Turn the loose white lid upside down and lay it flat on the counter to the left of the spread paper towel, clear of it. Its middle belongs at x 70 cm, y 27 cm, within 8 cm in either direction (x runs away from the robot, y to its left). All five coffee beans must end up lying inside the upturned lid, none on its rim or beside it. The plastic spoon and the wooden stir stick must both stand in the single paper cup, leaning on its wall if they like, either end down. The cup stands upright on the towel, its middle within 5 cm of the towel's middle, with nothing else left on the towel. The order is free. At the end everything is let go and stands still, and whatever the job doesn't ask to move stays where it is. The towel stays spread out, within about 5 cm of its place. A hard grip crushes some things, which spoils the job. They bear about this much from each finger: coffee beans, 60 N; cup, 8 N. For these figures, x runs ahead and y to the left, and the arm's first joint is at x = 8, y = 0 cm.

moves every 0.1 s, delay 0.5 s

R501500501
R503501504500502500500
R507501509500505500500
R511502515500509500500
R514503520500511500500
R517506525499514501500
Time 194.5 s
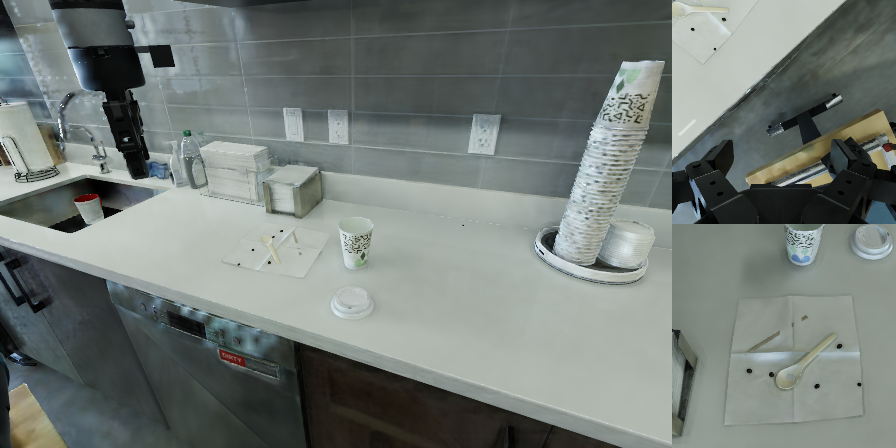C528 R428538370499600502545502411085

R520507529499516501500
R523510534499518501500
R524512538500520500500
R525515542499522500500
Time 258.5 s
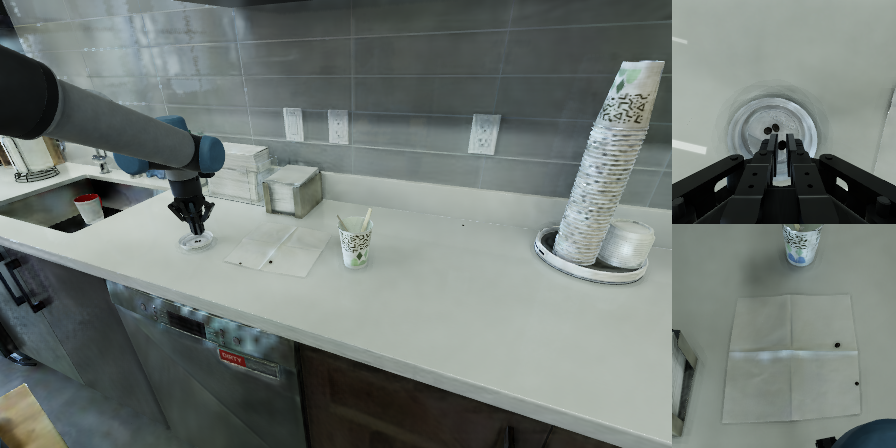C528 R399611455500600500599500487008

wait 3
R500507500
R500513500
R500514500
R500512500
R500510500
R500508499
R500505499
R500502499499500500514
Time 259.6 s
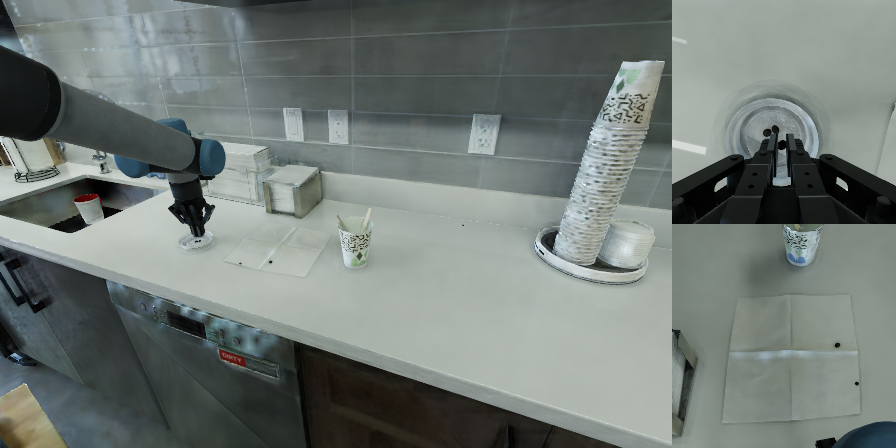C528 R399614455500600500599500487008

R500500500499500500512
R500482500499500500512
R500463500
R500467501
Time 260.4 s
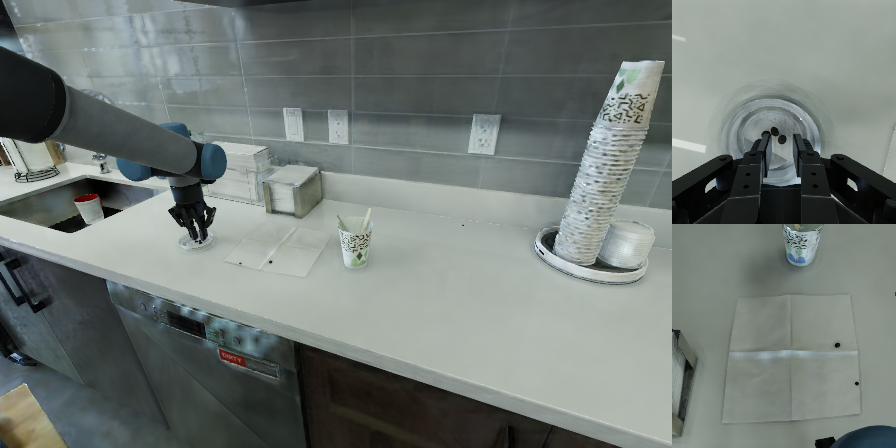C528 R399609454500600499599500487020

R500497501
R500498501
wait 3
R514501496
R549505485
R593510467
R623514448
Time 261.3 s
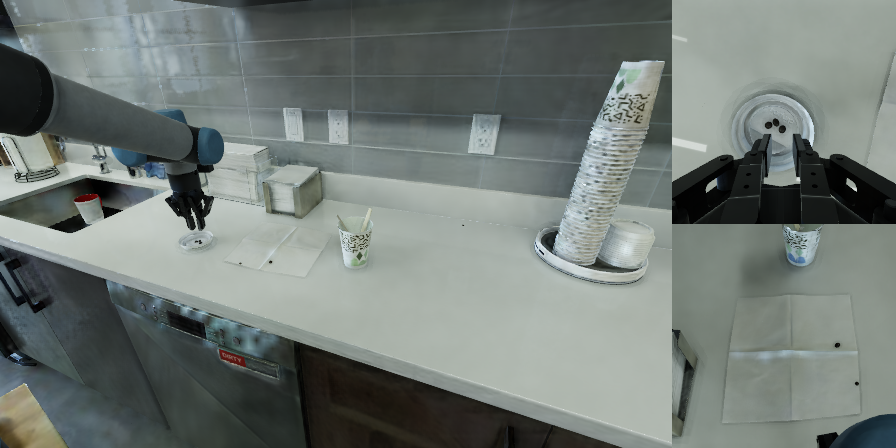C528 R399607455500600499599500487020

R625515435
R606514434
R569510450
R532506474
R508502492
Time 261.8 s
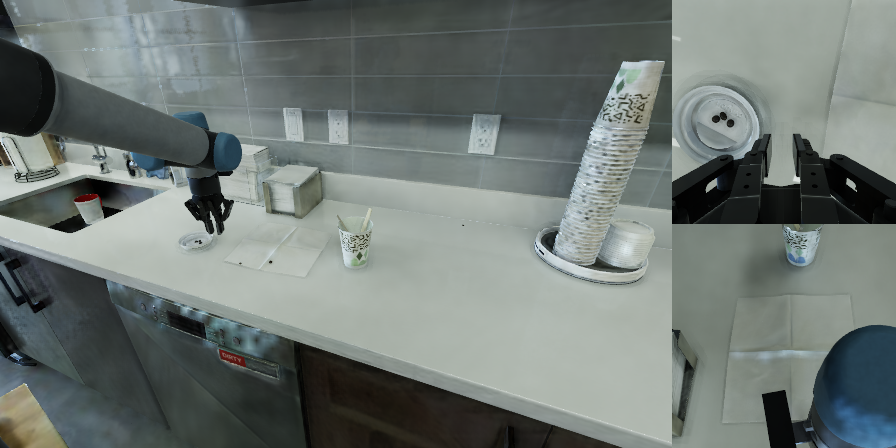C528 R426609445500600499599500487020

R501502499
R500502499
hold
R500502499
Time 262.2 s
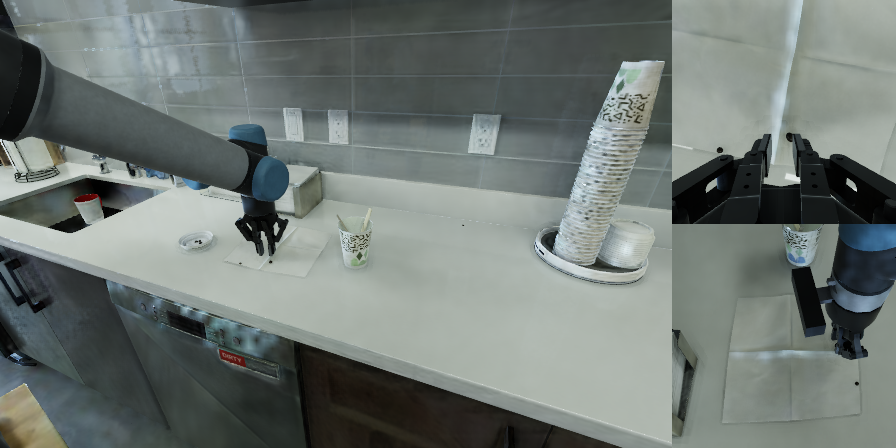C528 R455613427500600500599500487020

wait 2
R501506501
R501516503
R501520505
R500515503
R500506501
R499502500
R499502500
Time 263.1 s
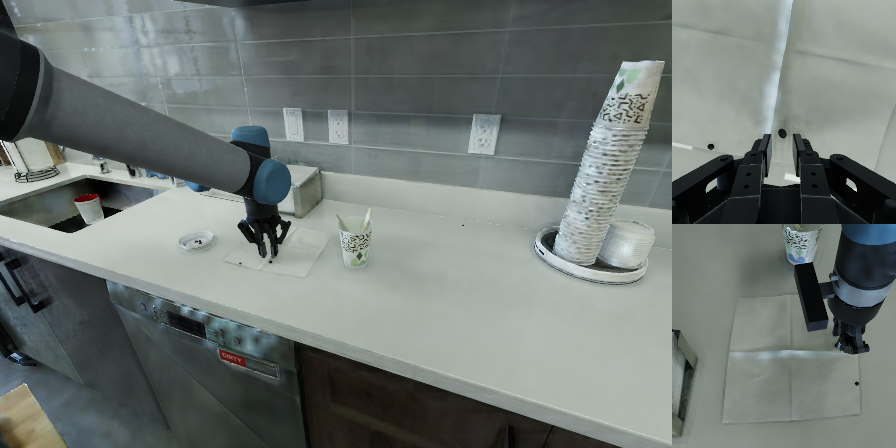C528 R455615428500600500599500487020

hold
hold
hold
hold
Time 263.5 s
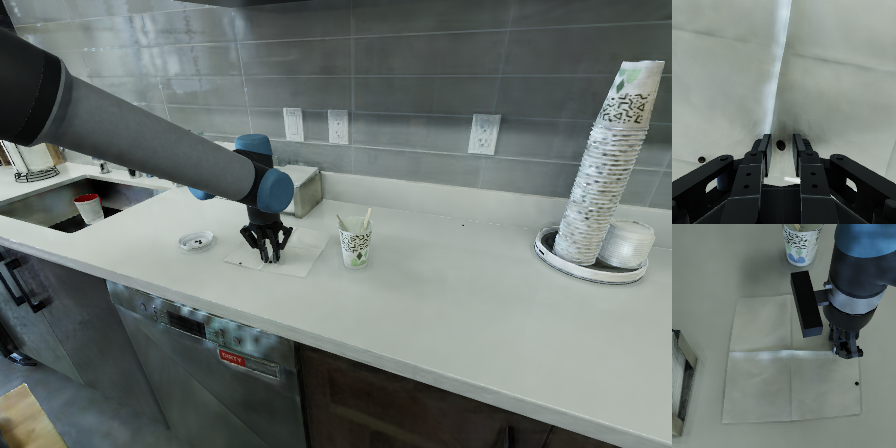C528 R455618428500600499599500487020

R500501500500500500480
R500501500500500500480
R500500500500500500480
R500500500500500501493
R499483500500500501492
R500466500500500500492
R500468500
R501484501
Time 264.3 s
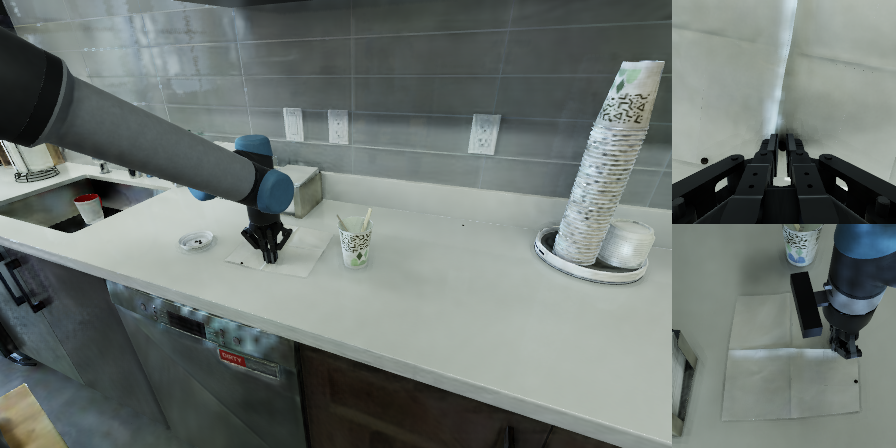C528 R455618428500600500599500487008

R501496501
R501497501
R501497501
R501497501
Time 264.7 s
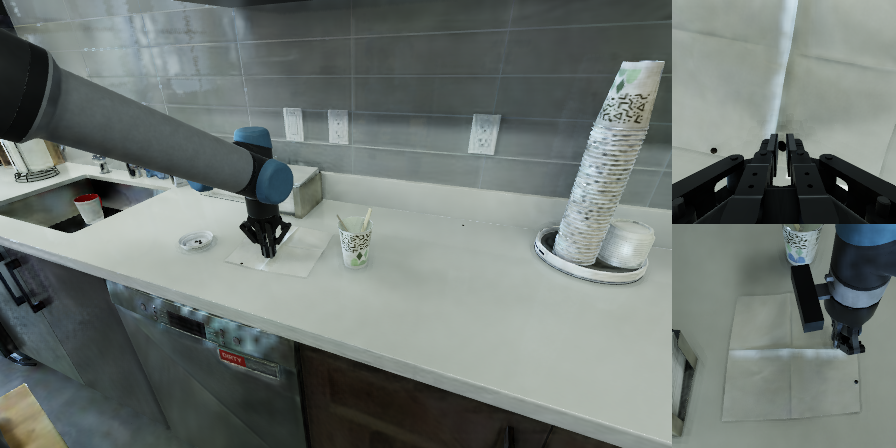C528 R455611428500600499599500487008

R501497501
R501497500
R501498500
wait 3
R489500508
R458500528
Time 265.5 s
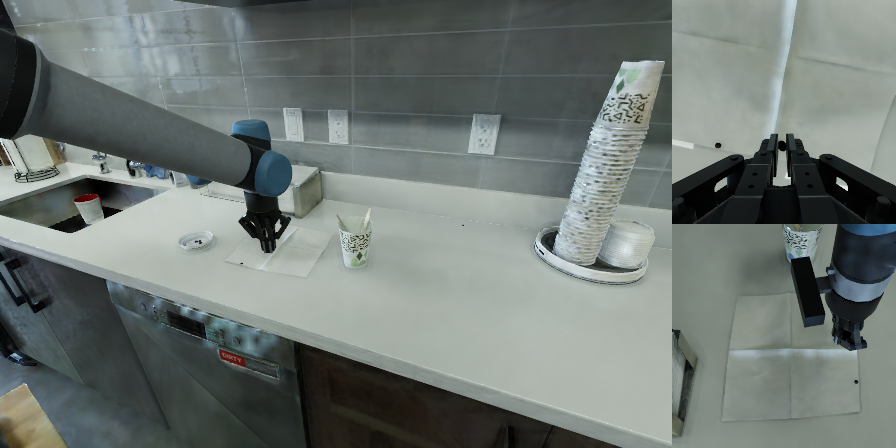C528 R455610428500600499599500487008

R415502550
R379504562
R363505557
R371505542
R407505524
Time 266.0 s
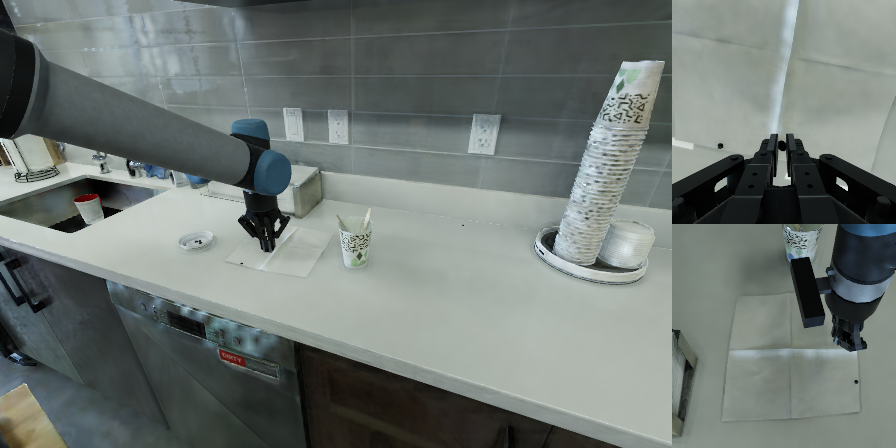C528 R447610434500600500599500486008

R455505509
R488504502
R499504500
R499503500
